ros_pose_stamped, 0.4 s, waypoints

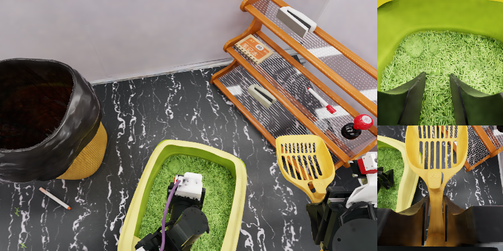R 173 -244 298, 75 -12 -65, -16 -99 0, 23. L 301 -24 43, 86 -28 -42, -33 -94 -4, 42. Camera 150 -7 743, 44 -7 -89, -17 -98 -1
right_pose: {position: {x: 0.1726, y: -0.2443, z: 0.2979}, orientation: {x: 0.906, y: -0.074, z: 0.416, w: 0.033}}
right_gripper: {position: 0.0235}
left_pose: {position: {x: 0.3014, y: -0.0241, z: 0.0431}, orientation: {x: 0.829, y: -0.151, z: 0.533, w: 0.070}}
left_gripper: {position: 0.0417}

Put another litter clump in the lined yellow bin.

right_pose: {position: {x: 0.1722, y: -0.2444, z: 0.2983}, orientation: {x: 0.906, y: -0.073, z: 0.416, w: 0.033}}
right_gripper: {position: 0.0000}
left_pose: {position: {x: 0.3345, y: -0.0320, z: 0.0251}, orientation: {x: 0.814, y: -0.105, z: 0.565, w: 0.083}}
left_gripper: {position: 0.0408}
